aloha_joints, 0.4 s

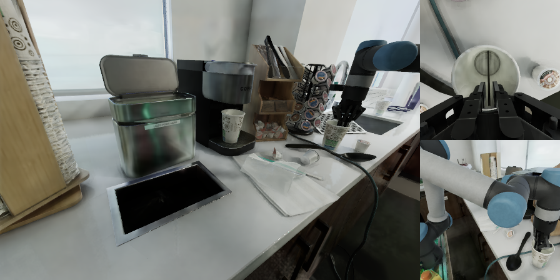R joints -228 -73 94 -109 -91 341, 484 -347 113, -3 2 -100, -49 -87 0, 12. Camera 264 484 324, 73 -53 -42, -57 -82 5
[-3.986, -1.276, 1.637, -1.897, -1.582, 5.949, 0.14]

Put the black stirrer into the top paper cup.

[-3.985, -1.270, 1.649, -1.915, -1.582, 5.958, 0.14]
